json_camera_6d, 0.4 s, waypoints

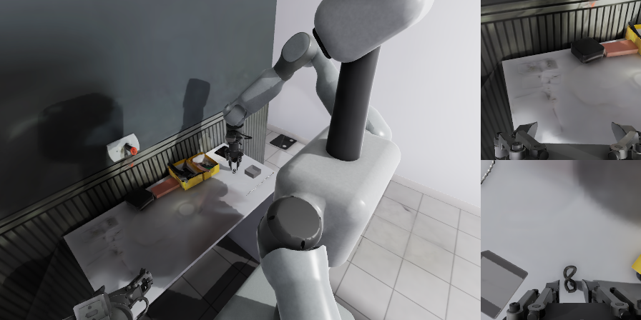R -30 41 1181, 0 78 63, -99 -10 12, 28. L -287 292 577, -35 2 94, 89 -31 34, 89. Camera 796, 1 -78 -63
{"right": {"position": [-0.030, 0.041, 1.181], "rotation": [-0.152, 0.621, -0.769, -0.988, -0.098, 0.116], "gripper": 0.028}, "left": {"position": [-0.287, 0.292, 0.577], "rotation": [-0.297, -0.951, -0.088, 0.887, -0.309, 0.343], "gripper": 0.089}}

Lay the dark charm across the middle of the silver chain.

{"right": {"position": [-0.030, 0.052, 1.187], "rotation": [-0.134, 0.622, -0.772, -0.991, -0.087, 0.102], "gripper": 0.000}, "left": {"position": [-0.287, 0.292, 0.577], "rotation": [-0.297, -0.951, -0.088, 0.887, -0.309, 0.343], "gripper": 0.089}}
